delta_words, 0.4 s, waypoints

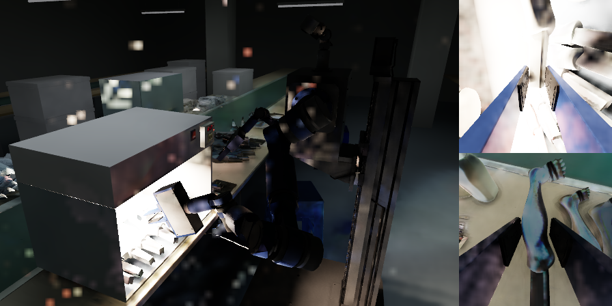R -46 584 1543, -63 77 7, 11 0 99, 38. L -249 539 882, -76 46 45, 44 88 -17, 22. Camera 653, 0 34 94, 100 0 0

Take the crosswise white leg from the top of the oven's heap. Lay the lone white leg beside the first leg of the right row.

R down 2 away 2 tipaway 0 close 38 L up 2 near 2 tipaway 0 close 22
